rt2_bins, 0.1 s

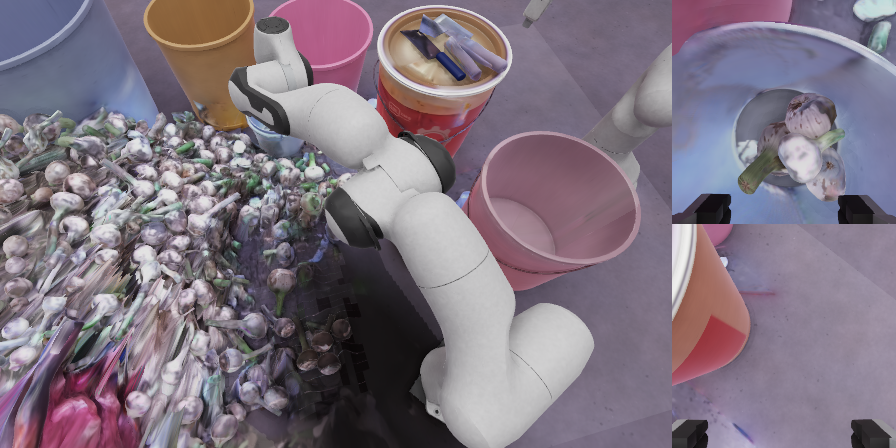R 337 -376 357, 11 -2 -99, 4 -100 3, 78. L 773 125 139, 15 4 -99, -90 41 -12, 58. Camera 189 563 900, 28 -33 -90, -77 -63 -1

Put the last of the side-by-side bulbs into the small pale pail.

0 128 128 128 128 128 128 0 126 128 136 113 131 139 27
